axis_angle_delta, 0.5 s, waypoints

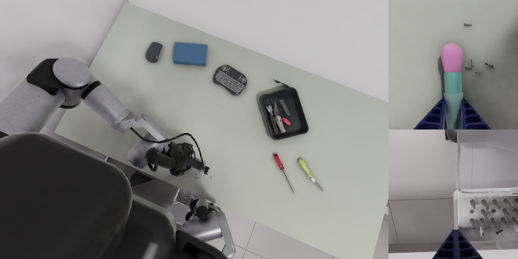R 58 -238 -41, 0 0 -100, 0 100 0, 2. L 182 -128 21, -1 -49 -87, -100 1 1, 18. Camera 185 -142 885, 15 7 -99, 39 -92 0

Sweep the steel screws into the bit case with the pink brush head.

right position: 0.0 0.0 0.0; rotation: 0.14 -0.67 -0.73 0.1; gripper: 0.0
left position: 0.4 0.0 -0.4; rotation: -0.87 -0.45 -0.18 0.4; gripper: 0.0
